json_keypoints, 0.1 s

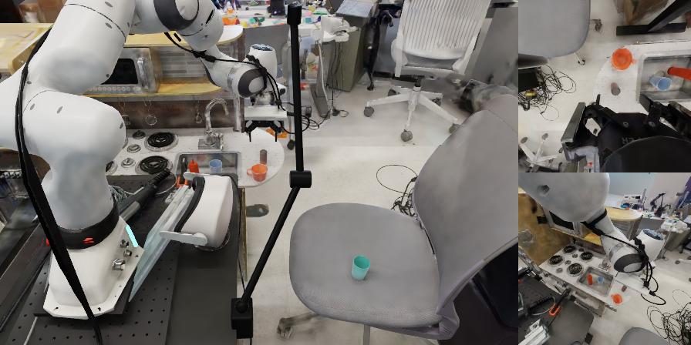R 578 -354 106, 0 -1 -100, 0 100 -1, 88. Camera -522 -345 849, 78 0 -63, 1 -100 0
{"arm": {"points": [578.5, -353.2, 225.7, 578.7, -407.8, 106.1, 578.2, -300.3, 105.3]}}

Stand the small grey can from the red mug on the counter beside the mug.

{"arm": {"points": [569.1, -344.2, 243.3, 569.7, -398.1, 123.3, 568.3, -290.1, 123.3]}}
